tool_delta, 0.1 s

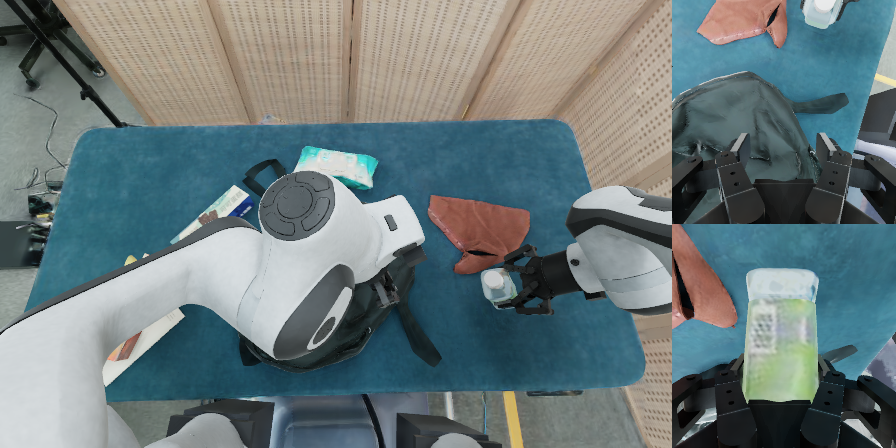R 335 747 159, -58 82 -5, 3 -4 -100, 53. L 72 589 154, 33 94 6, 34 -5 -94, 60. Camera 856, -1 93 38, 100 1 0

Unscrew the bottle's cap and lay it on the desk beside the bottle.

R492494499503494496460 L536509506497505512500
